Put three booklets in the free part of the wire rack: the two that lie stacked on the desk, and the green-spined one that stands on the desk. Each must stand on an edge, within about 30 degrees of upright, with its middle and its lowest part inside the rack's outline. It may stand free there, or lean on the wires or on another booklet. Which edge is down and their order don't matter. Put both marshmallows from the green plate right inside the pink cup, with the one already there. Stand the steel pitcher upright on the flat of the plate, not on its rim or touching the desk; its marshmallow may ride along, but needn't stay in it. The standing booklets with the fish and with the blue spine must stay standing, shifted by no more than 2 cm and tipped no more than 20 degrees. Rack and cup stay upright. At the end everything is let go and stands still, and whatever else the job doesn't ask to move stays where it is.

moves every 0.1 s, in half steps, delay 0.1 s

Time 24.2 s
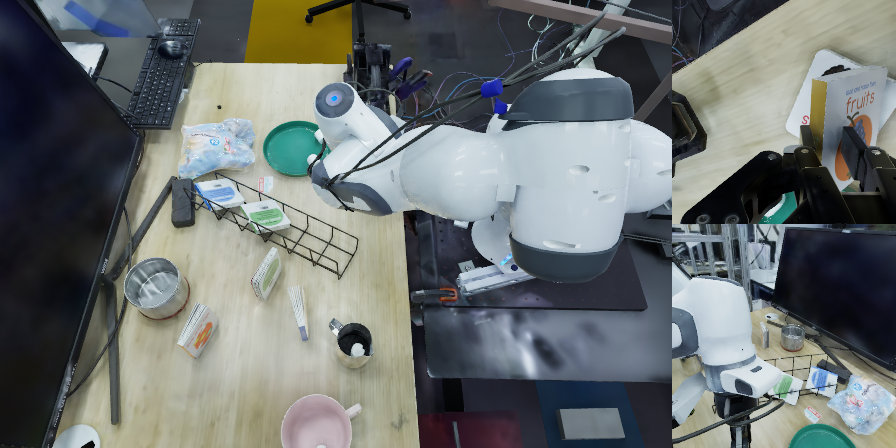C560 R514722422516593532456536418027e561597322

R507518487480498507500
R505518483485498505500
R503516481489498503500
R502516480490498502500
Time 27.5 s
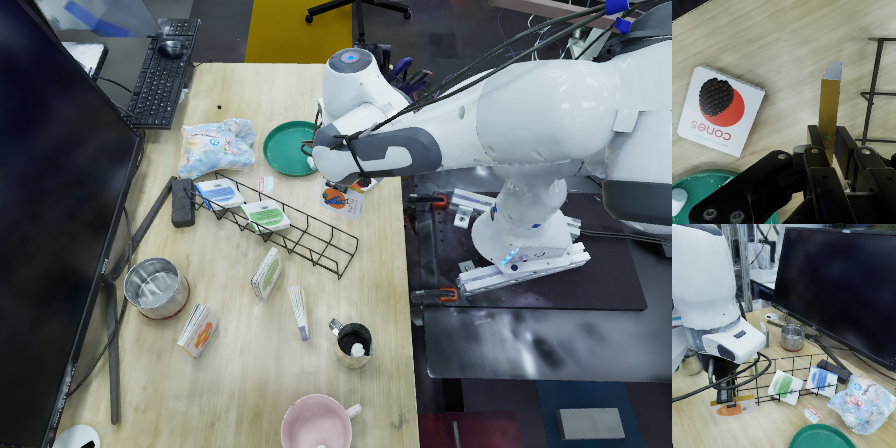C560 R506709393501600500454500411016e583582327

R479472446
R480472454
R480474460
R478474458499504501490
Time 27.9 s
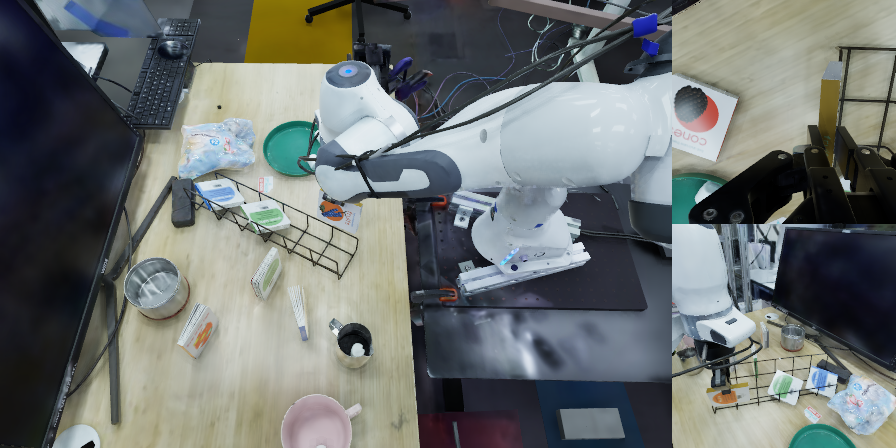C560 R504708385500600500454500411016e589584324

R478476461
R480476465
R482478470
R483478471499504501490
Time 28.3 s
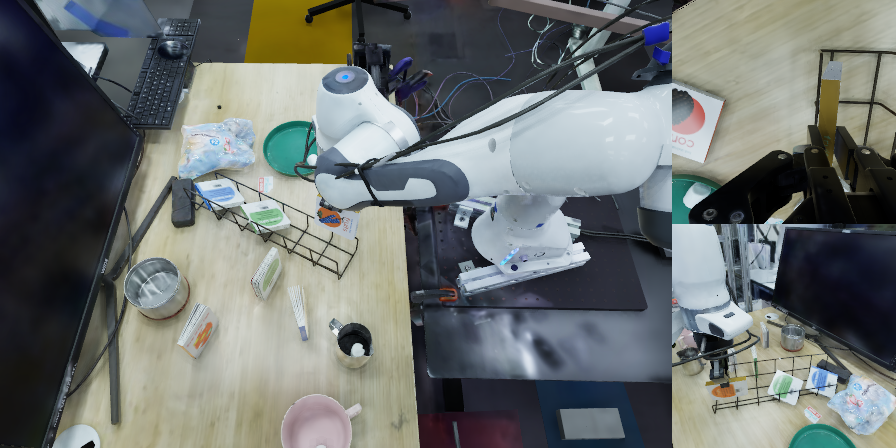C560 R503707380500600499454500411016e591585322

R483478471
R483478471e517520475
R483478474e517520475
R485480481
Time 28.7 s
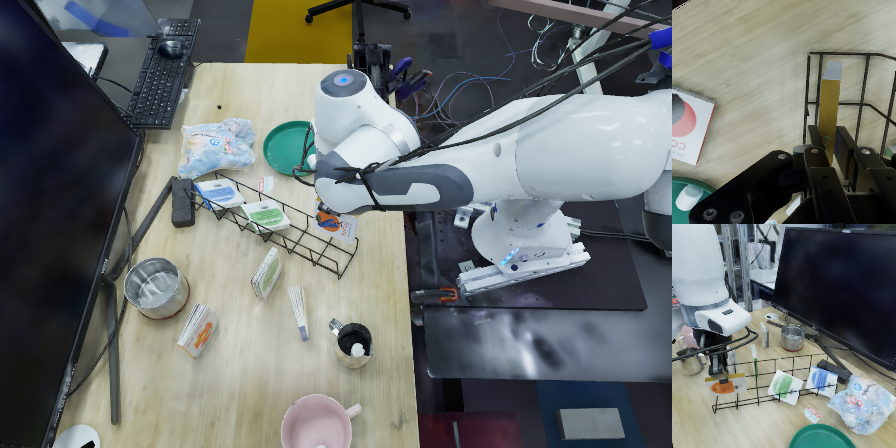C560 R502707378500600498453499412016e592586322

R487482485
R488482489
R488484489
R488484489
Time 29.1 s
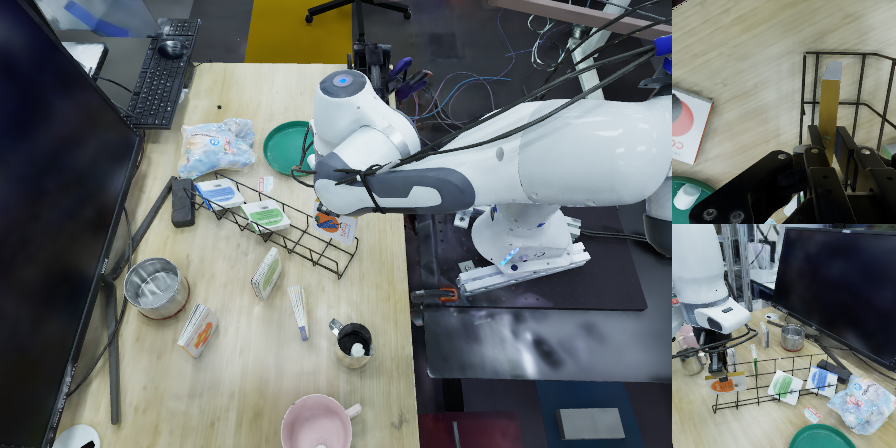C560 R502706377500600499453499412016e593586321

R490486491
R494490495
R497494497
hold
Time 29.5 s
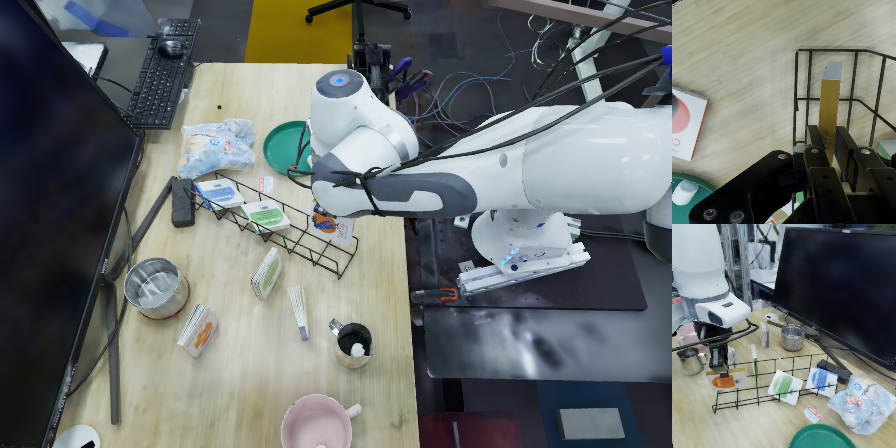C560 R501704375500600499452499412016e593588319

hold
hold
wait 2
R501502501510500495490
R501502501519498491490
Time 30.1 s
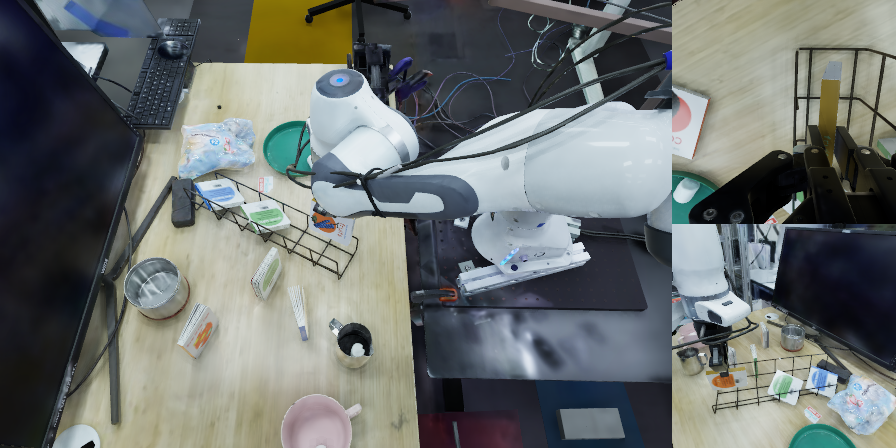C560 R500704375500600499452499412016e594589318

R503502503530498484490
R503502506537498480490
R502526510530498484490
R501548514524498489490
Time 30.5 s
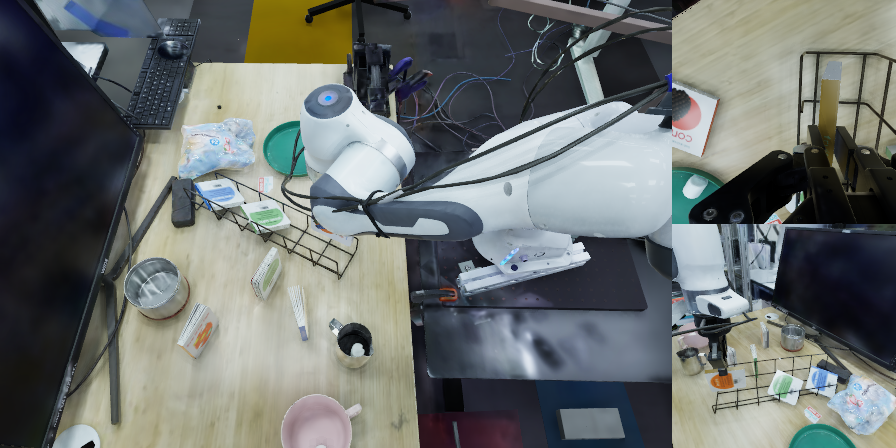C560 R501704374505599509453510413016e594591315

R502558521515500492490
R497556524508500497490
R488550522
R485542516
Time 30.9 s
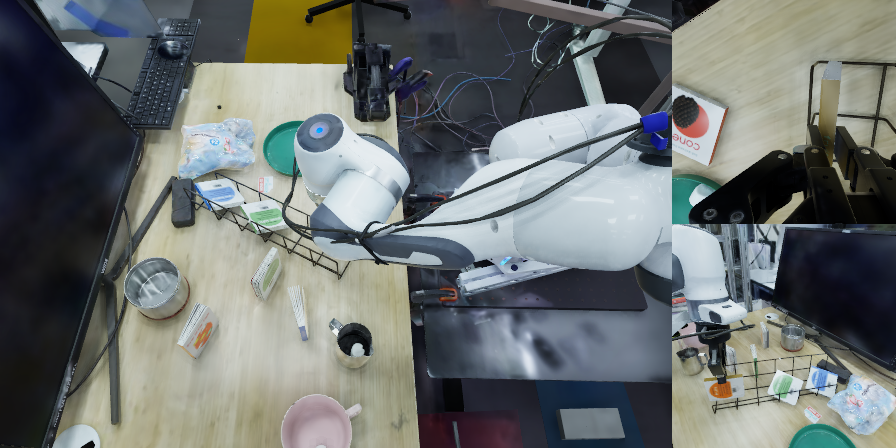C560 R503712374510598516453519414016e592596312

R485538511
R486532509
R488526508
R488526508
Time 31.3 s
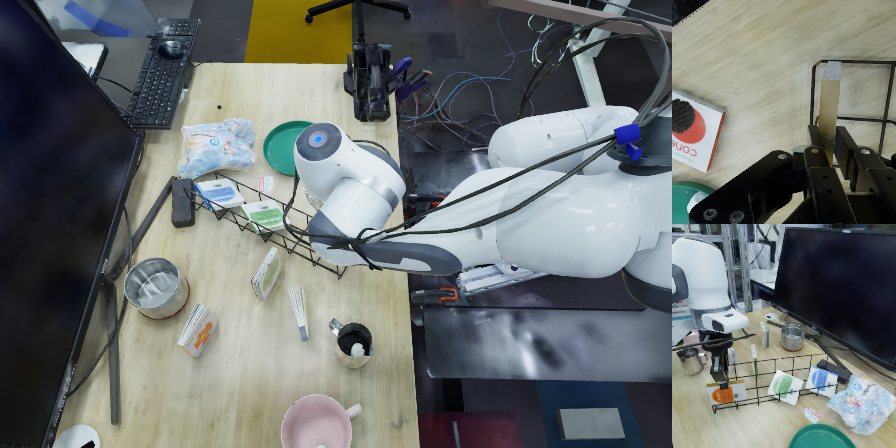C560 R502716375510598516452519414016e588597311

R488526508
R488528508
R489524509
R489518509
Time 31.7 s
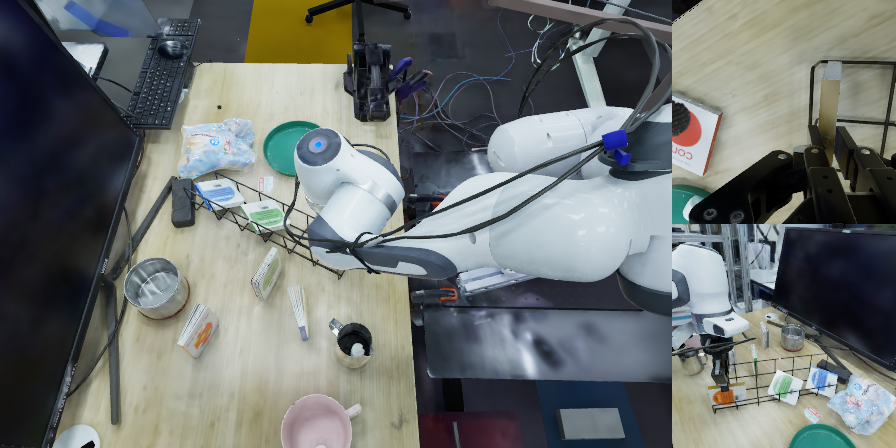C560 R502719375510598517452520415016e587598311

R488514508
R489510506
R489510506
R493508505
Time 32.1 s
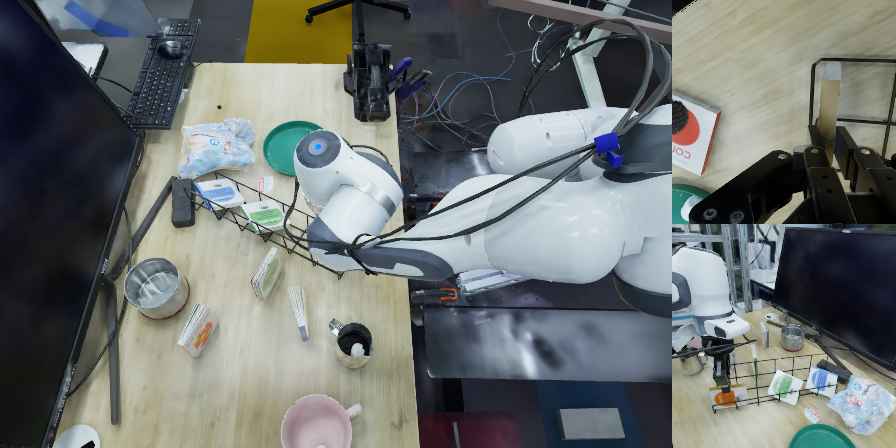C560 R502720376510598517453520414016e585598311

R496506502
R499504499
R500502497
R501500496
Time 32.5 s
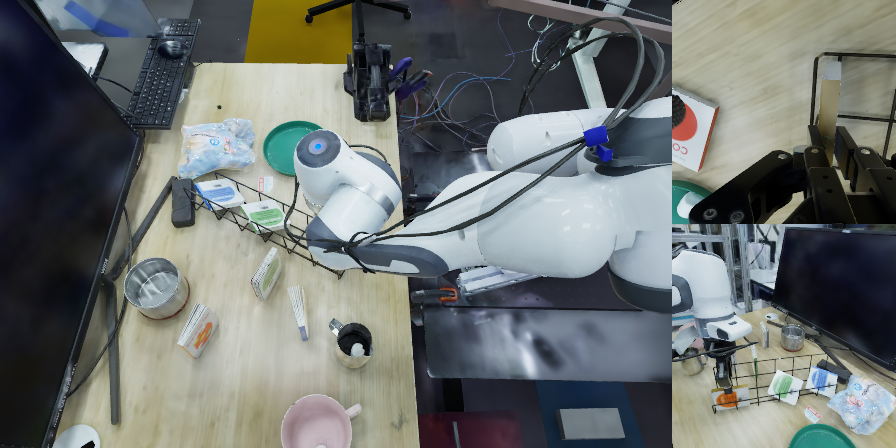C560 R501721376509598517454519413016e584597312

hold
hold
hold
hold
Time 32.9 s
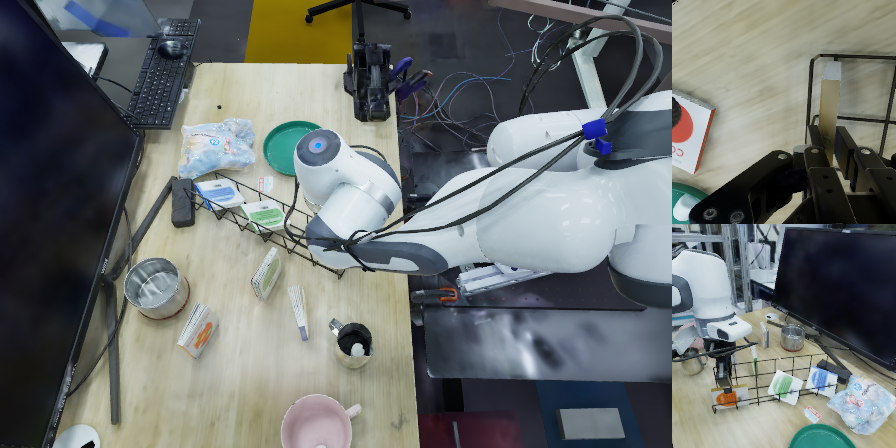C560 R501721376509598516454518413016e583596312

R501500501503500500540
R501500501503500500540
R501500501503500500540
R501500501503500500540
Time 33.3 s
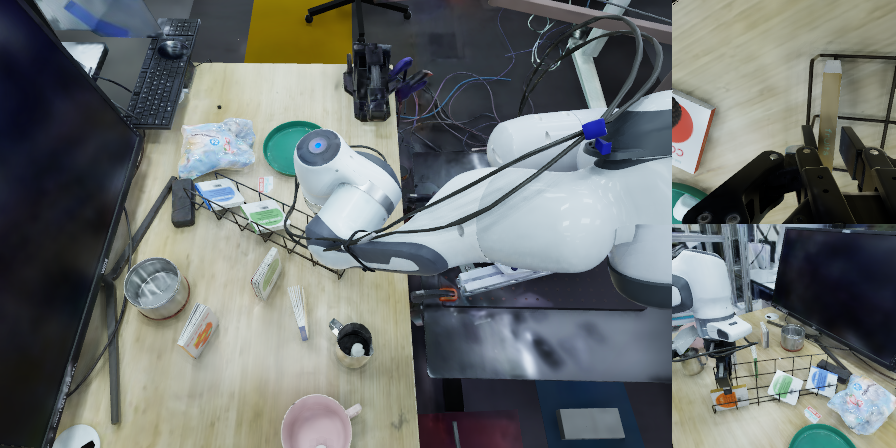C560 R501721376509598516454518413029e583596312

R501500501503500500540
R501498501503500500540
R503498503503500500534
R502498504503500500525
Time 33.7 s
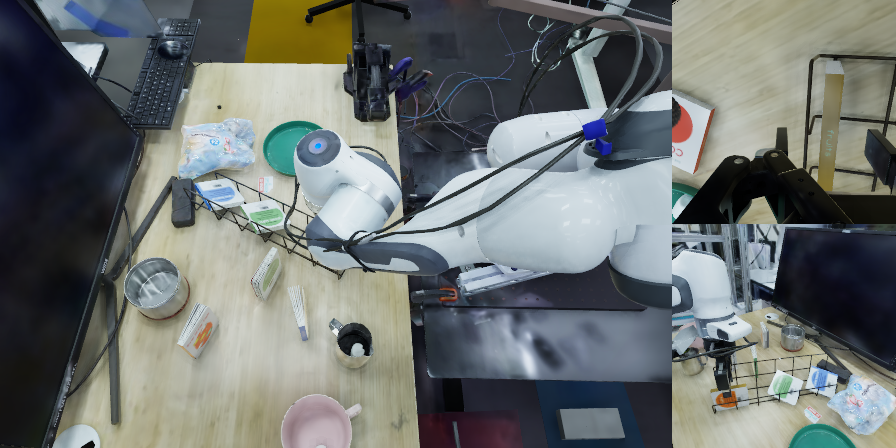C560 R501721376509598516454518413065e584596312

R502498504503502500516
R502498507503502500507
R502498504
hold
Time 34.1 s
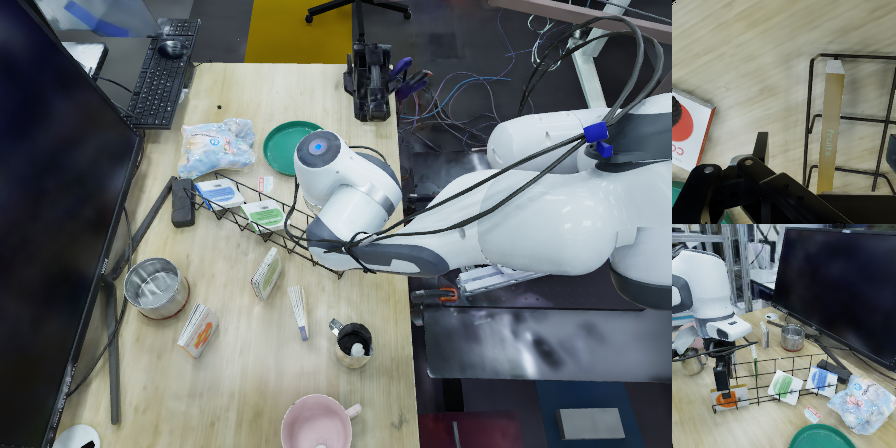C560 R501721376509598517454519413085e584597312

hold
hold
hold
hold
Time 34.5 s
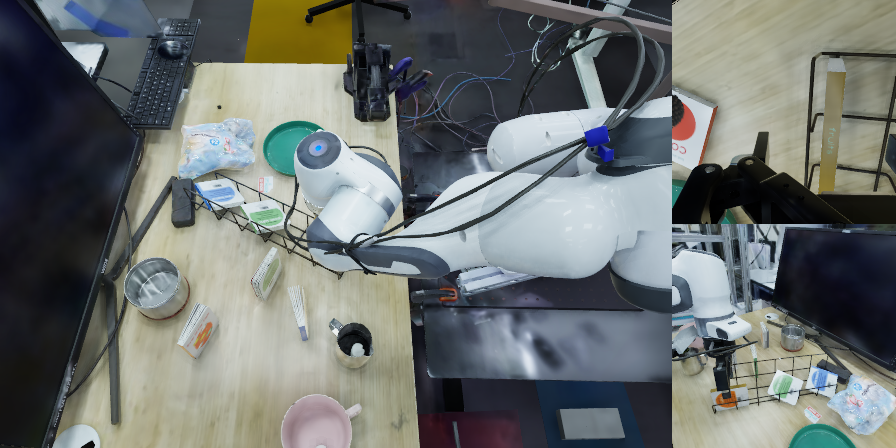C560 R500721376508598517453519414085e584597312

hold
R504460504499504499500
R506420508499510499500
R513430515497524500500
R519460520494538503500
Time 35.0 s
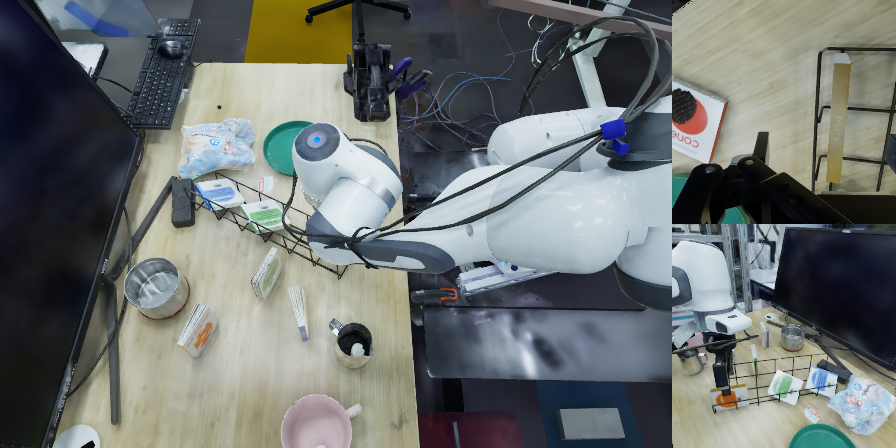C560 R500715378509598518451520415085e586596312

R527496530496548502500
R530514538496552502500
R524520539496554502500
R519522539494556503500
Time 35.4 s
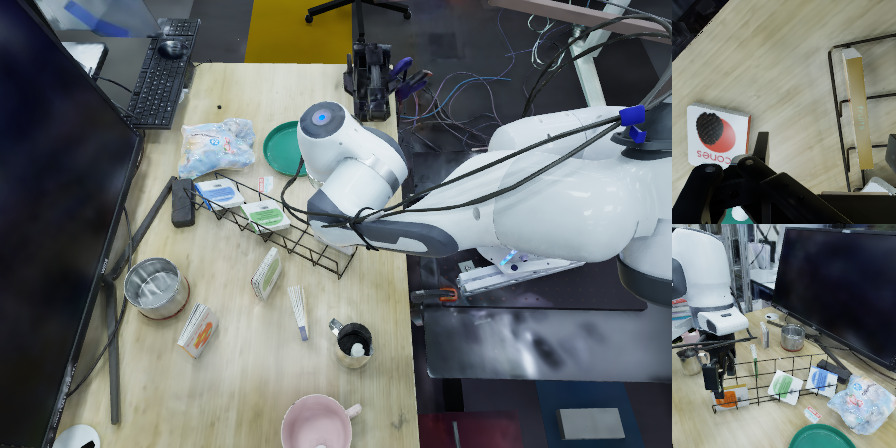C560 R504712382510598515432518429085e587596312

R514524538493556505500
R514526538493556505500
R516528536493556505500
R516528533493556505500
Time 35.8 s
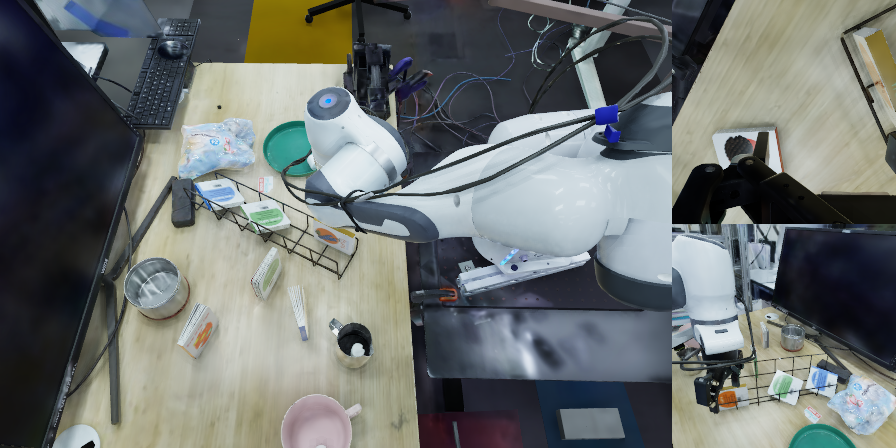C560 R507715389511599511415515450085e582597312

R516528533493556505500
R514528535494556503500
R514528535494556503500
R514528535494556503500
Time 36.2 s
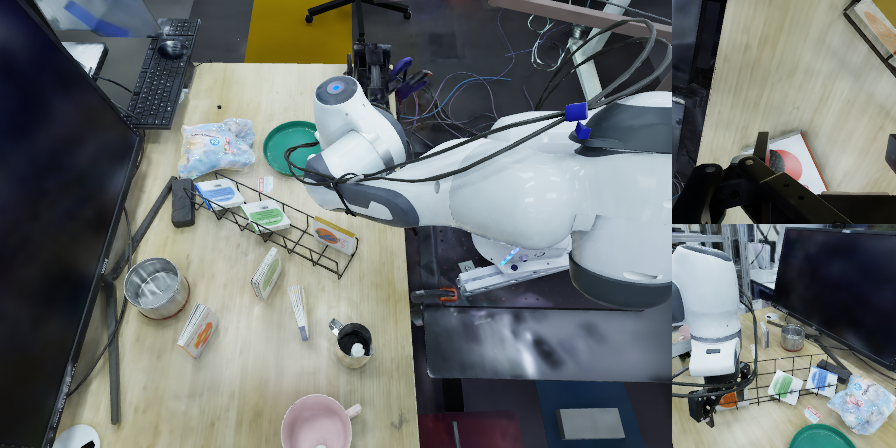C560 R511718395511599507404513476085e576598313

R513528533495556506500
R511528535495556506500
R513528536495556506500
R513528536496556504500
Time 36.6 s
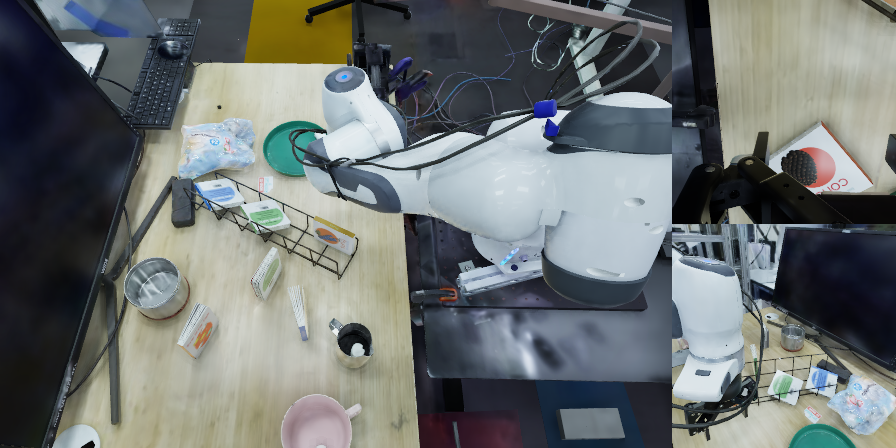C560 R514721401510599503401510504085e570599314

R513528536497556506500
R513528536497556506500
R513528536497556506500
R513528539497556506500
